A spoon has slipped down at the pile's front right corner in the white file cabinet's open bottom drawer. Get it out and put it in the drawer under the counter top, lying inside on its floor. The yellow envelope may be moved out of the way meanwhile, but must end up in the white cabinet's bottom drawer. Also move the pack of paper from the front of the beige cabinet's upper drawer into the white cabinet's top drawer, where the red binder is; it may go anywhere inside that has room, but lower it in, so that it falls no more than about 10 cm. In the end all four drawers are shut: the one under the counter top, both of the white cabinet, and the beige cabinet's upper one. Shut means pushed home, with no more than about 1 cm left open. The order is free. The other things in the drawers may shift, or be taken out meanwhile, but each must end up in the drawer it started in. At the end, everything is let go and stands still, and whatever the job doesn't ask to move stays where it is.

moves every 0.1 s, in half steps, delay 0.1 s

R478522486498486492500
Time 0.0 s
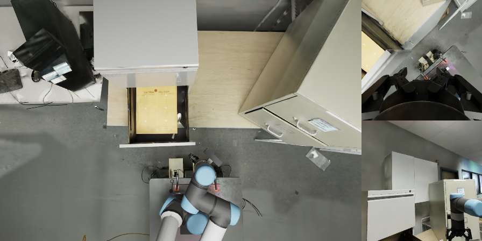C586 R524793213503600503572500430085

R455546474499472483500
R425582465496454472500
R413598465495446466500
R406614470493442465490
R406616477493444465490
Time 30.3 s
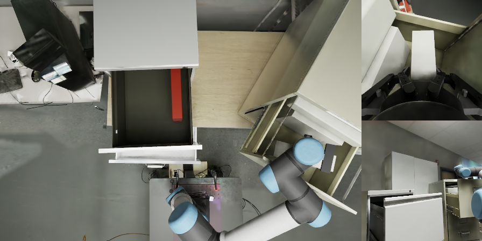C586 R618727227542590488473500404063

R500500500500500500460
R500500500500500500460
R500502500500500500460
R500502500500500500460
R500502500500500500460
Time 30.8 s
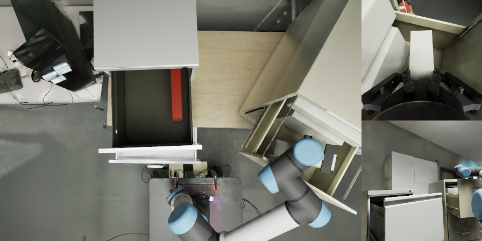C586 R618727227542590488473500404053

hold
hold
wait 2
R500486500
R500470500
R502454501
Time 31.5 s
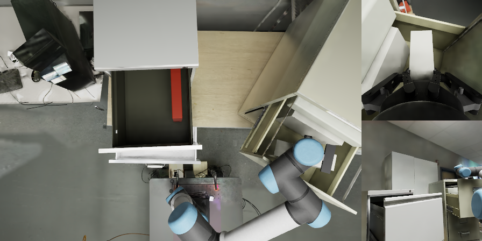C586 R618726227542590488473500404053

R502446501
R500460500
R498480499
R499494497
R499492497
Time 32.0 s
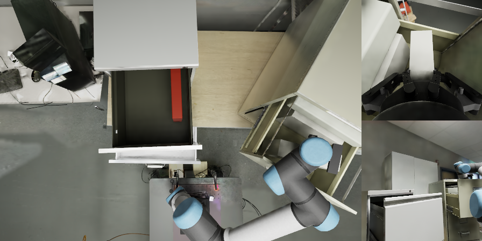C586 R619720227541590488473499404053

R498490499
R498490499
R498490499
R499494497
R501496498
R500498500
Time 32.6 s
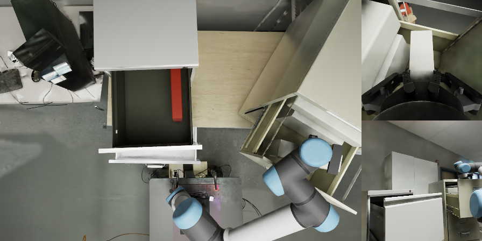C586 R618719227542590488473500404053

hold
hold
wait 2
R502476501501504494490
R502452504505508489490
R499414509510512480490
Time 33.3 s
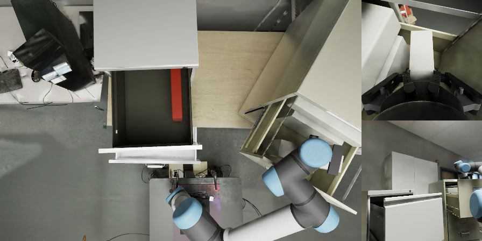C586 R619716227544589488471501404053

R494396513513512475490
R482374506519506469490
R474368496523502467490
R464364487529494464490
R460362485532490461490
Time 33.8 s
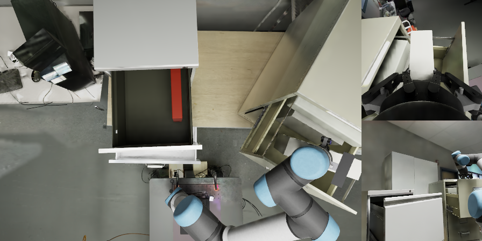C586 R616690228562579497469521407053

R448364484535482463490
R441366489536478466490
R423380499533472473490
R411394506528470478490
R389426520522464488490
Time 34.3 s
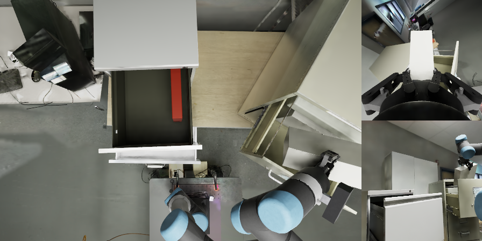C586 R603661226577557526492550414053

R374448528517462492490
R362478539508458498490
R360490542503458499490
R361504545499458502490
R361510545496460502490
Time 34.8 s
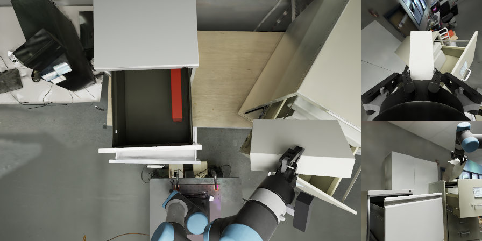C586 R574653233567551554520557421053

R361518545492460502490
R361522545489462503490
R363524546486462503490
R364526547486464503490
R364530547486464503490
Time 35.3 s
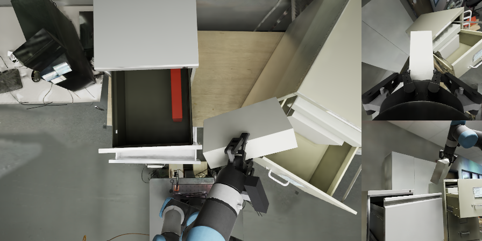C586 R543657243547558567542552426053

R364534547486466503490
R365536546483468504490
R368538545485470502490
R368542545483470501490
R368546545483470501490
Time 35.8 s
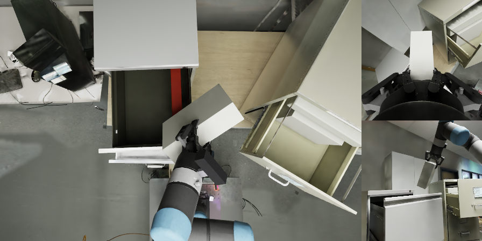C586 R512666253528567569559544433053

R369552543483472501490
R372558543483474501490
R376566543481476500490
R381572544479476499490
R395582540478480498490
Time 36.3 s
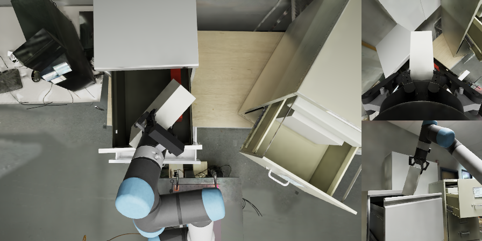C586 R483678263514577563573535441053

R406590538477484495490
R428608535473490490490
R441622534472494485490
R460636527473500483490
R469640519476502482490
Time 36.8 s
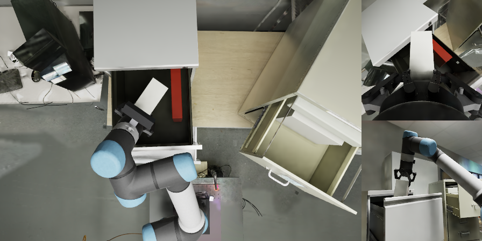C586 R466702271515587547580518443053

R482642510481504486490
R486638503484502488490
R491626499491502492490
R495610497495502492490
R498582496
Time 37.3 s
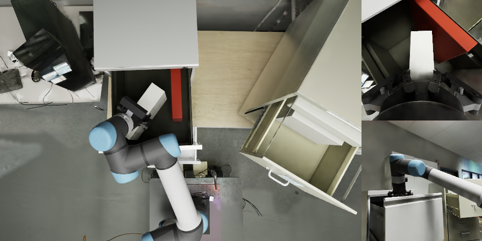C586 R462734273525590535580501440053

R498564496
R499546497
R499542497
R499524497
R499508497
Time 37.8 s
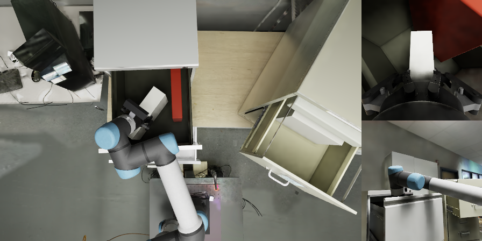C586 R462748273527590534579499439053

R499496497502500501530
R499496497502500501530
R499498497500500500530
R498500499500500500523
R498502499500500500510
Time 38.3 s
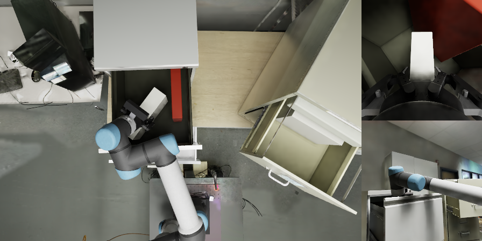C586 R462747273527590535579500439077

R499504502
R500504500
R500506500
R500504500
hold
hold
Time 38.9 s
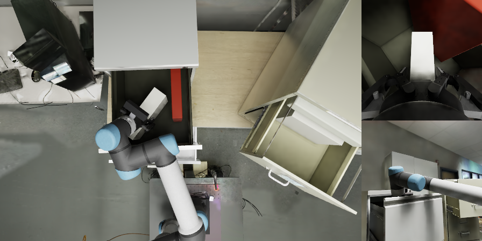C586 R462748273526590535579500439082

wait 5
R500474500
R500446500
R506420499490502496500
R510414495483504494500
R539402479479504492500
R565394468482502491500
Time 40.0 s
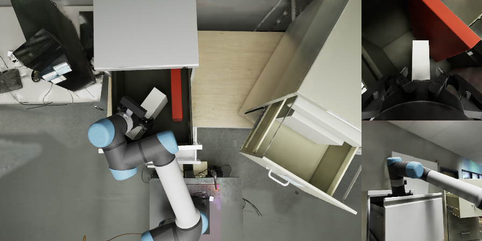C586 R463734272529591528579494439082

R595400451488498493500
R603414444494496494500
R614426434500494496484
R616430431503494495484
R621444423510492495471
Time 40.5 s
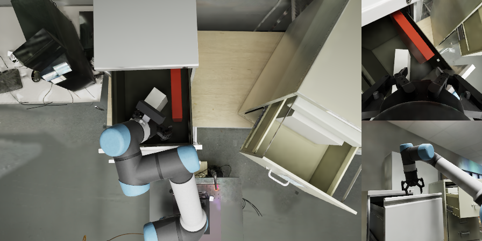C586 R485714260533592523579486441075

R622452418515490495485
R622464414521488497473
R621468415521488497485
R621474413523490498474
R622476411521490497486
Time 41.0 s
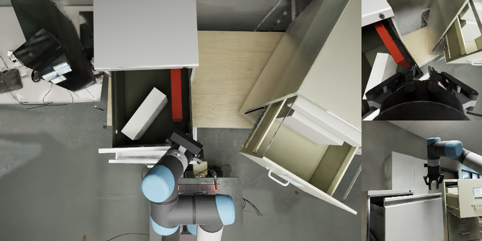C586 R512705242534587536584490446039

R620478410518490497474
R621480413517490496485
R621480413517490496475
R622480414518492494487
R617482422519492493488
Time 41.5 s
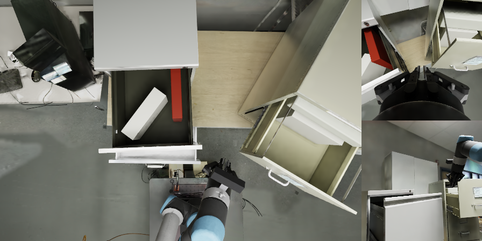C586 R540701222532580551588495452007

R612486431517492492500
R601494448519490493500
R594498462520490491500
R576510491525486494499
R562518510526482495499
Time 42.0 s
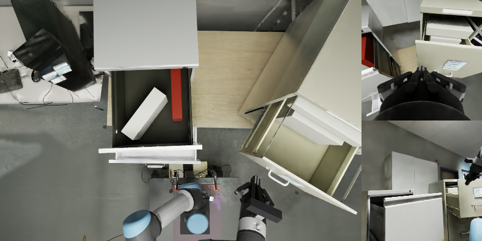C586 R564699210531570565591497459001

R541516528520486498499
R530510535510492499499
R520504536
R517502529
R514500523
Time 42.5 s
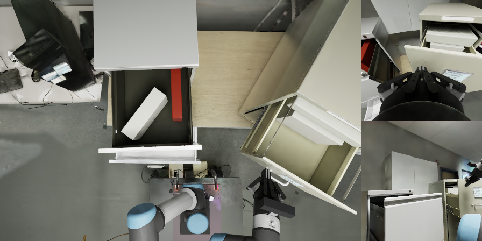C586 R573702216526562574594501466001

R510500518
R510502518
R510502518
R519502531503498499499
R526502542506494499499
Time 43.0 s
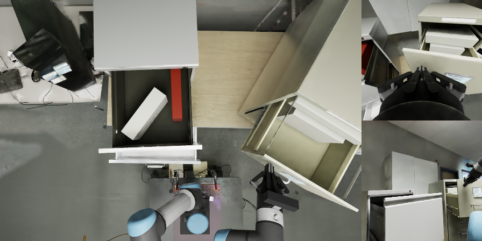C586 R576702221527562574594500466001

R543502567511490497499
R553502585514488497499
R564502601514486497499
R565502604514484497499
R566502605514484497499
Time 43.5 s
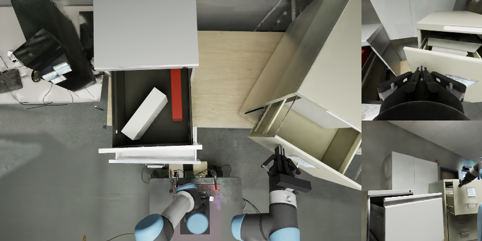C586 R587702238521555581597501474001

R566500605517484496499
R564500601515484498499
R560500596514486497499
R547500576511490497499
R536500560507494497499
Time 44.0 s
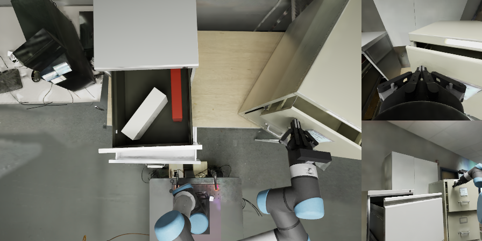C586 R601703260513544589599501486001

R524498541
R518498535
R509498520
R502498508
hold
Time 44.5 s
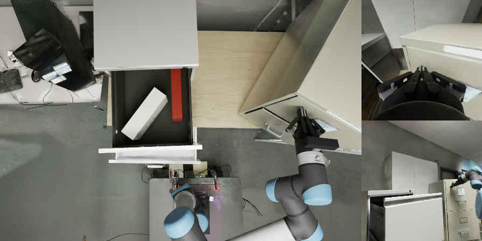C586 R606703268511543590599500488001

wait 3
R484498481501494498499
R469496459502490497499
R436494444508476491499
R412492445512464489499
R379490453518454486499
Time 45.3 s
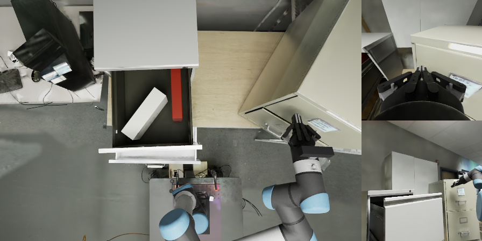C586 R599702262503540592600497498001

R363488459523454486499
R354486466528456485499
R355486468533458485499
R355486468537464486499
R353488467542468489499
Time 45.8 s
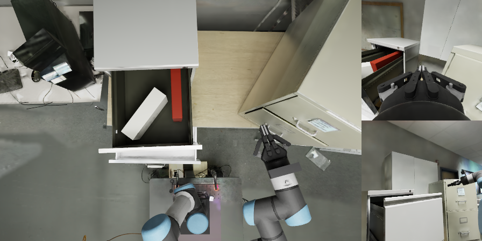C586 R567699253474521594594483530001

R354490466547474489499
R355492464551478490499
R368494462550486491499
R408498471536496494499
R407502468540500497499
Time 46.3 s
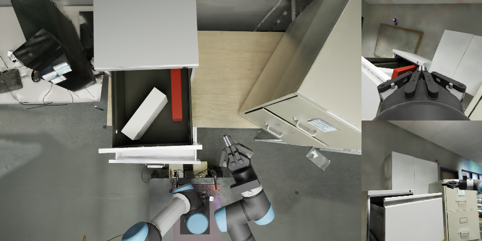C586 R536697245458490590585463536001

R391510456544508497499
R364516439556514497499
R379532429546526498499
R394548424536530499499
R417576436521532497499
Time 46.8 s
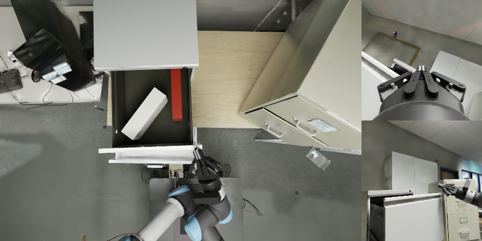C586 R511701233467459585587452511001

R433600453511530493499
R449624473501528491499
R456634480495528490499
R470622488489526488499
R477608488484524488499
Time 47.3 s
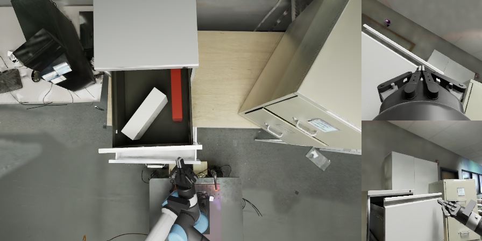C586 R497726225484456589584447489001

R490568505486520489499
R493544522485516490499
R499516539492508495499
R499508544495504497499
R500502538
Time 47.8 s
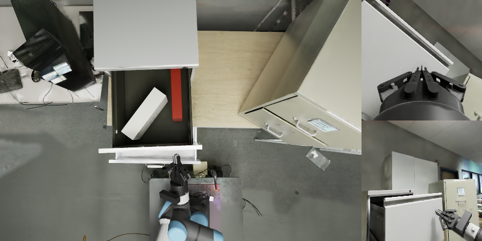C586 R495738228493466594578440484001

R498500529
R499498521
R499498521
R500498523
R499498528498498499499
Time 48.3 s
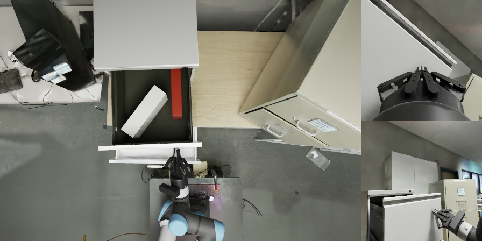C586 R495739234494466594578439483001

R500498549494496499499
R500498568489494498499
R498498598487494499499
R498498612485494498499
R498500624482492498499
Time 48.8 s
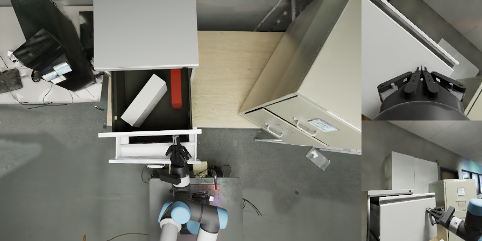C586 R495738249490473596578438490001

R499500622480492497499
R499500622480492497499
R499500622482492496499
R498500624483492497499
R499500622482492498499
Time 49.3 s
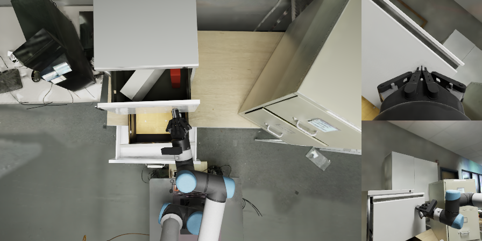C586 R494738277483487598576436505001

R500500618482492498499
R499500610483492497499
R499502589488494497499
R500500568492496497499
R499500547
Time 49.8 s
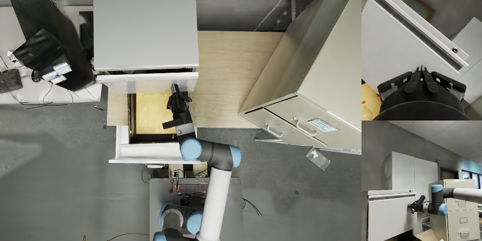C586 R494738301478499597575436517001

R499500539
R499500521
R499502509
hold
hold
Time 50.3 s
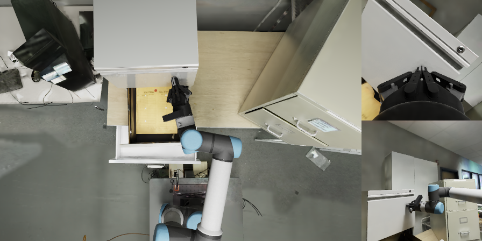C586 R494738307477500597574435518001

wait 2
R500502474495500497499
R500502448490498494499
R490524421474494481514
R480546415460492473506
R464580421450488464525
R455594432446486462513
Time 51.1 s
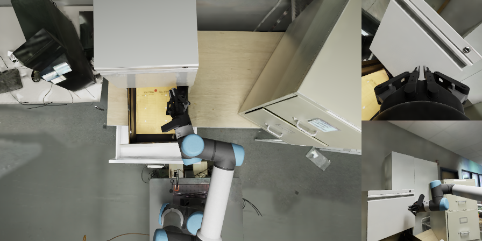C586 R491744294475522594565432533011

R447610446446484462536
R446614450443484462524
R446620454445482463537
R445622456443480462526
R445624456446480462538
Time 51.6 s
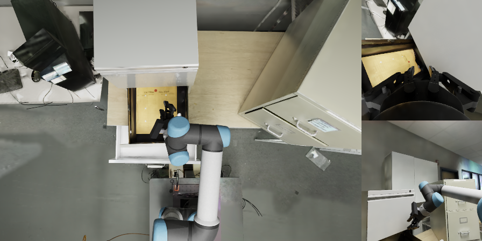C586 R479770281477567571538439569050

R445626459446482462527
R448628458446482462521
R448632458446482462508
R457632459452482460500
R463632461456484461500
